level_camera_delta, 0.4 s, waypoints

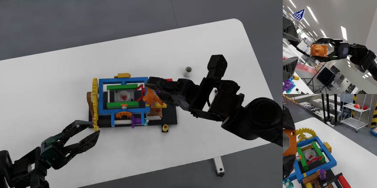R 28 810 331, -66 65 37, 57 76 -30, 50. L -140 833 220, 84 -19 50, 45 75 -48, 34. Camera 1099, 0 93 37, 100 0 0

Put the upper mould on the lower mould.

R445505476484497512487 L508497504500500500501
